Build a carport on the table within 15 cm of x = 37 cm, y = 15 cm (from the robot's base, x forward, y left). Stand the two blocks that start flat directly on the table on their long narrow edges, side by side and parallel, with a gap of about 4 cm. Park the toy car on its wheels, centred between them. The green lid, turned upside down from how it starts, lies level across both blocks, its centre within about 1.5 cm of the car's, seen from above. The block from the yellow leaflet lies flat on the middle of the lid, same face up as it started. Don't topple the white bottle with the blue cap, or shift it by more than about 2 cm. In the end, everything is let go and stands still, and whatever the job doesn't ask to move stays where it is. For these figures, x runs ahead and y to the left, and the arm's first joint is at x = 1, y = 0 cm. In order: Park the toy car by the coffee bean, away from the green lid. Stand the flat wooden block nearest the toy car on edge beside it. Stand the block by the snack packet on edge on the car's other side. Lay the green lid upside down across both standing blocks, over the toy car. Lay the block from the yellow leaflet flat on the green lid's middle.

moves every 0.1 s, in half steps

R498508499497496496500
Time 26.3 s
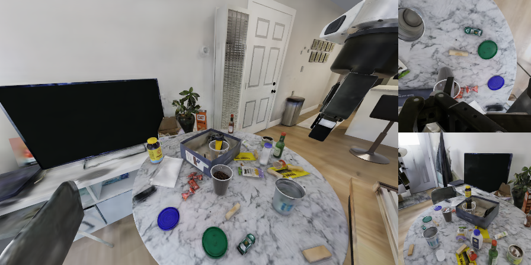C526 R557533306477597500433484427088e682452259

R498516499496492491500
R495530497492484482500
R490542497488476473500
R485546498486470467500
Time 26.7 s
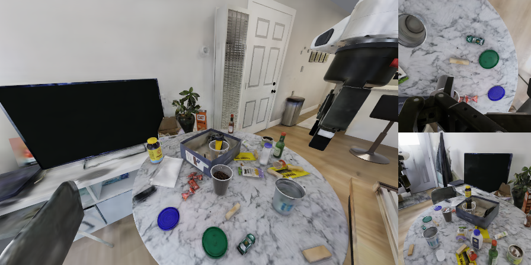C526 R558538305484599495437486424088e677450262

R479548500484468463500
R477548503485466462500
R476546505487468463500
R478532506490474469500
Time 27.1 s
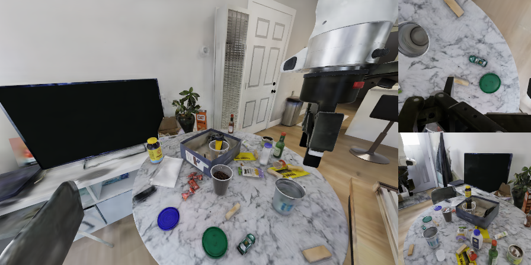C526 R557546305502599488446491416088e664445271

R479526504491476475500
R483518502494478478500
R487514502497480480500
R488510500498482483500
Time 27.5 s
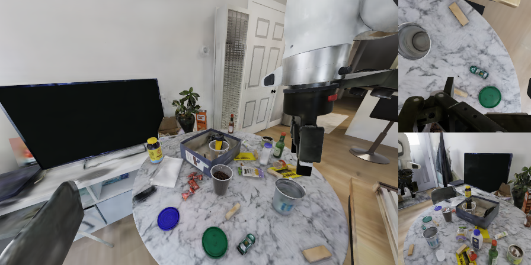C526 R555551305513598486453493412088e654444277

R490506501497484485500
R490506501497484485500
R491508504498484483500
R491506504499486486500
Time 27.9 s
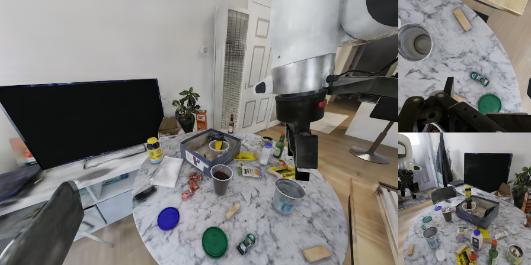C526 R555553305520597486458495410088e648443280

R491502504499490490500
R494496503499492493500
R495492504500494496500
R498488503500494496500
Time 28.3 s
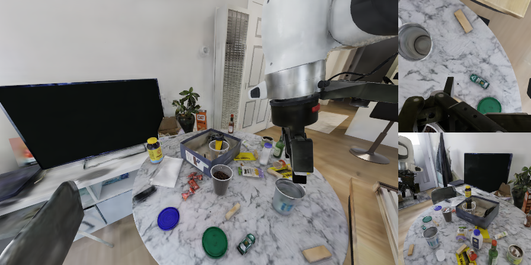C526 R554555305522596485459496409088e645444282

R498488503500494496500
R498490503
R496496503
hold
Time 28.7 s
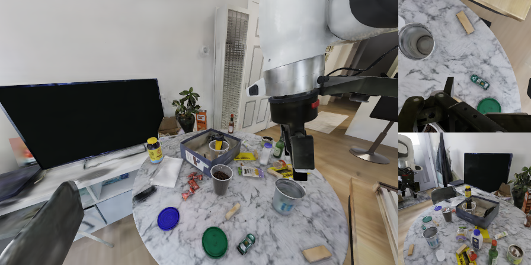C526 R554553305524596486461496408088e645444282

hold
hold
hold
hold
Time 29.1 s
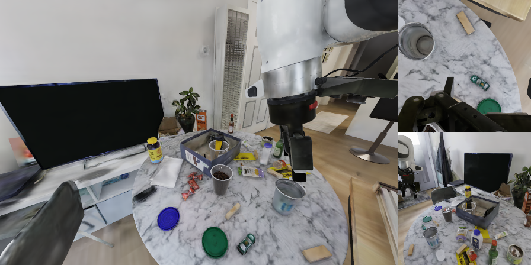C526 R553553305525596486462496408088e644444282

hold
hold
R500510500501496503462
R497522498503490504462
R490550497503478506465
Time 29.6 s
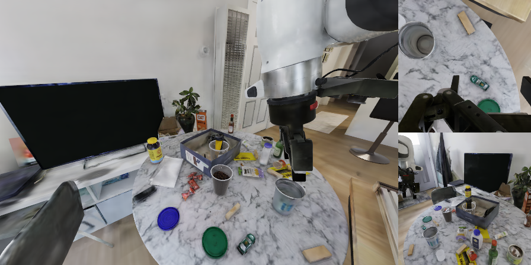C526 R553554305525596487465496407071e644444283

R483580497506468510474
R488576498504472509484
R489586496503470511494
R486588497504466514500
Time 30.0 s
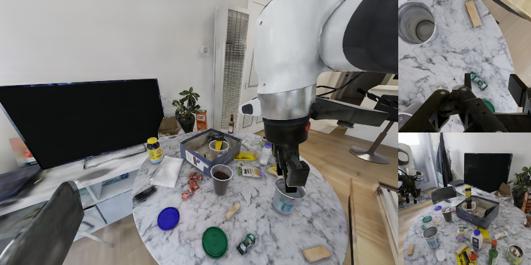C526 R551564305523597492480497402050e640444285

R486578497504468514500
R487584495502466513500
R485590494502462513500
R486580497502468513500
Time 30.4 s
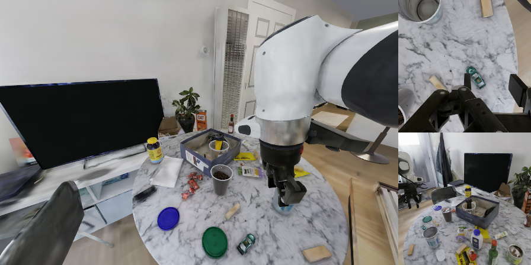C526 R548576304519598497498497400051e635445287

R487586495502466513500
R485590494501464514500
R487578495499468513500
R486584492499466513500
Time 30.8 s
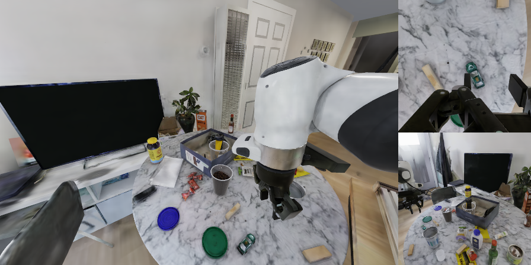C526 R546587304515599500516498401051e628448290

R483588493498464515500
R486578492499468513500
R487584490497466514500
R484588491497464514500
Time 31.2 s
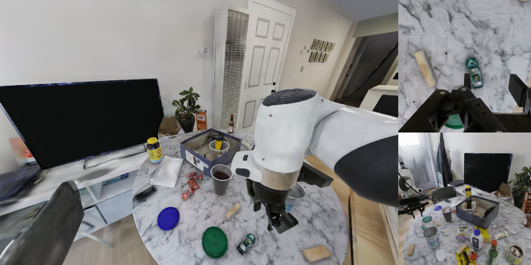C526 R543599303509600502534499406051e620451294

R485576494495468513500
R486582497495468513500
R482580499495470513500
R482572499496472511500
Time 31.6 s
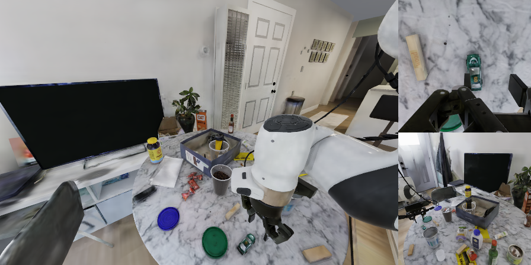C526 R542609302505600502548499412051e613455299

R479566500495480509500
R475554500496486507500
R473544499498490508500
R475536500498492508500
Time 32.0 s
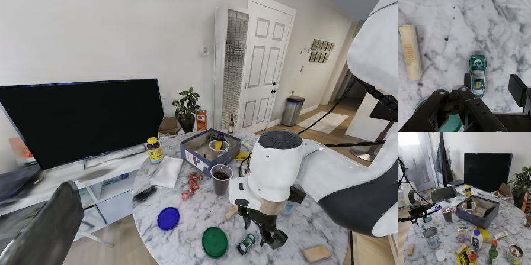C526 R540619302503600501557499418051e606461303

R478528499498494508500
R482522499498496508500
R481518501499498506500
R483518502499500506500
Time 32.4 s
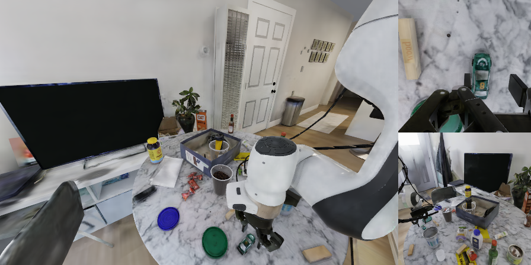C526 R539622302503600500559498419051e603464304

R481518501499500506500
R484516500499500506500
R487510499499500506500
R489506499499502506500
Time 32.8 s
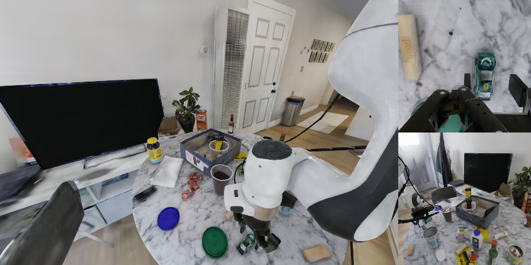C526 R538625302503600500559498419051e601466304

R489502499501502507500
R491500500501502507500
R492498498499502506500
R497498498
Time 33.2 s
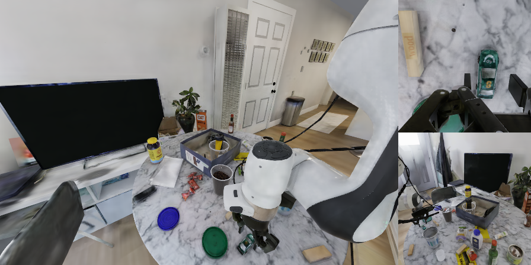C526 R536625302501600500560500420051e600466304

hold
hold
R505500498
R505500498
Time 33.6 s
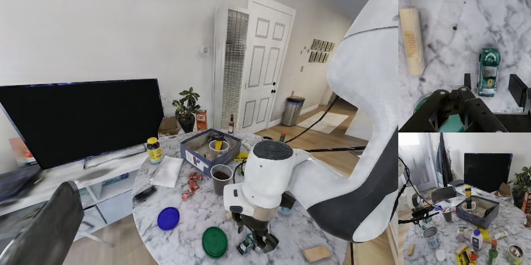C526 R536625302500600500559500420051e600466304

R505500498
hold
hold
hold
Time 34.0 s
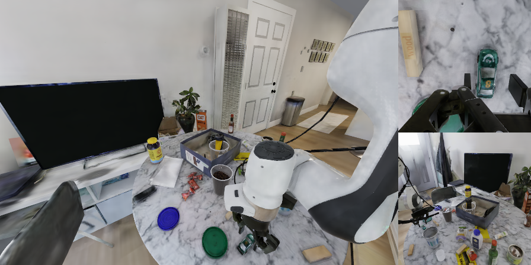C526 R536625302500600500559500419051e600466304

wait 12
R500504500
R500512500
R500518500
R498524499
R497530501
R497530501
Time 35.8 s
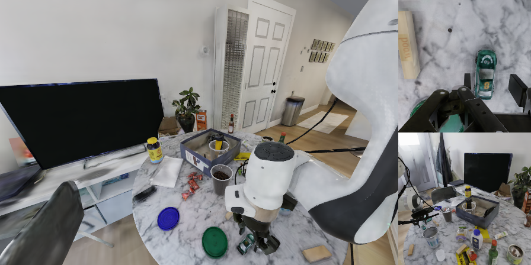C526 R537626302500600499558499419051e600467305

R496532503
R494532503
R492530502
R489524503
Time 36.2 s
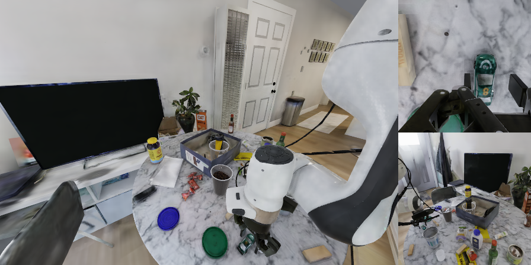C526 R538629302500600498558498418051e598468305

R487520502
R486516504
R485516506
R485516506
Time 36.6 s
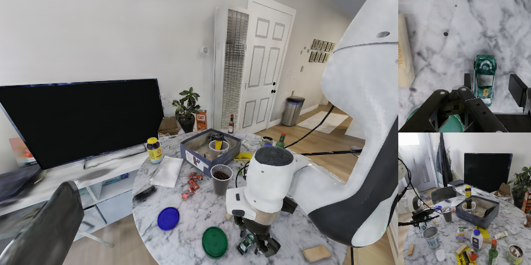C526 R538629302500600498558499419051e598469305

R486514504
R492512502
R495506502
hold
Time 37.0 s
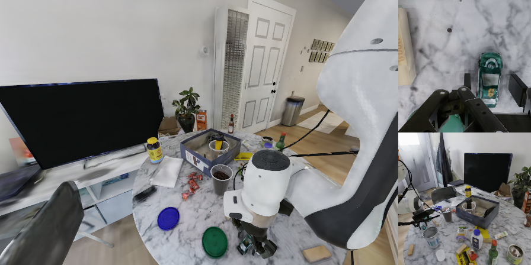C526 R536631302500600499559499419051e596470305

hold
R502496501
R502496501
R502496501
R502496501
R502496501
R502496501
R502496501
R502496501
R502496501
R502496501
R502496501
R502496501
R504496500
R504498500
R504498500
R505500498
R505500498
R505500498
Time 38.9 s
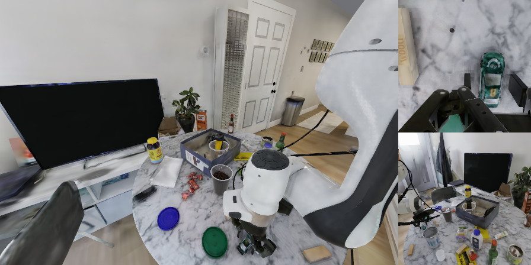C526 R536631302500600500558500419051e596470305

hold
R501498498500500500460
R500498500500500500460
R498498499500500500460
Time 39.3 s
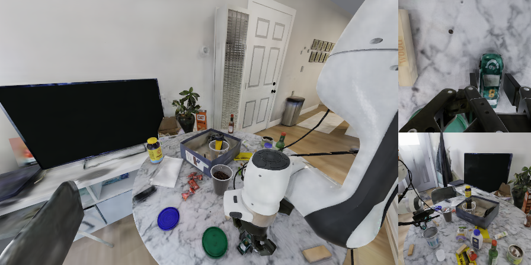C526 R536631302500600500558500419033e596470305

R498500499500500500462
R501500498500500500472
R501500498500500500475
R501500498500500500475
R498500499500500500475
R498500499
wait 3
R500494500
R500486500
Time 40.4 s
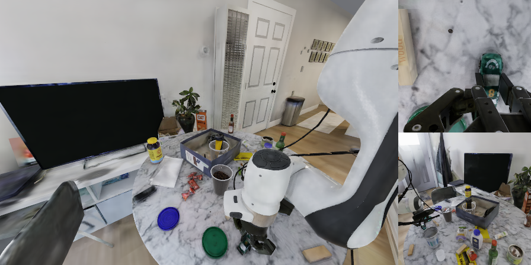C526 R536631302500600500559500419025e597470305

R503472502500508500490
R511462504501514498490
R523460508501528498490
R533462511501538498490
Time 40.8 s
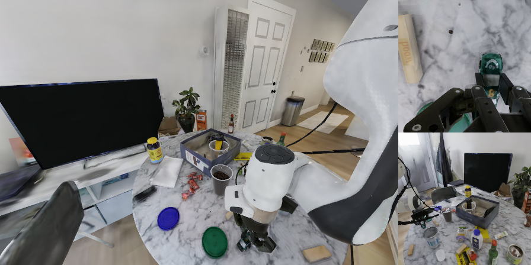C526 R536627303499600500552501415025e599467304

R542470512499548497490
R545478514499552497490
R546488516499554497490
R546494516500554500490
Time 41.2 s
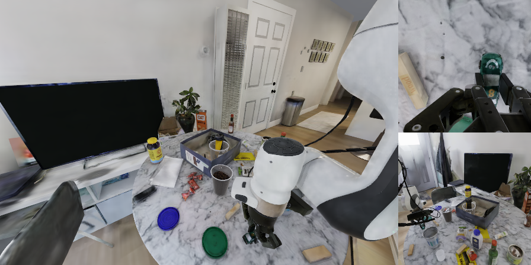C526 R542624305500600500530500404025e603463303

R541500514500554500490
R537504512502552501490
R530512508501544503490
R519516506501534503490
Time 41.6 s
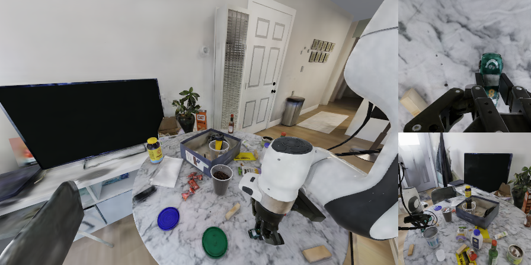C526 R548625306500600500506500400025e604462301

R511516504501524503490
R504518505500514500490
R499522502500508500490
R495528502500506500490
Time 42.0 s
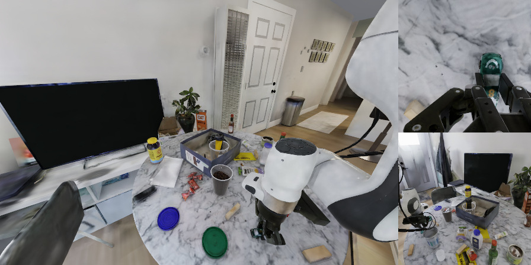C526 R550626307500600500500500400025e603463301

R495530502
R495532502
R492532502
R489528503
